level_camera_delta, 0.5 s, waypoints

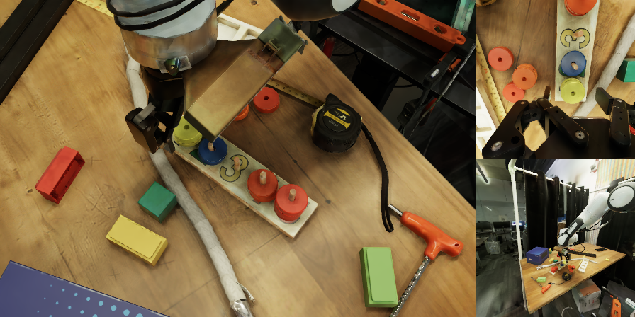R -65 509 304, 1 100 0, -62 1 -79, 66. Camera 546, 0 89 45, 100 0 0

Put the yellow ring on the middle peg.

R500499500499500500459
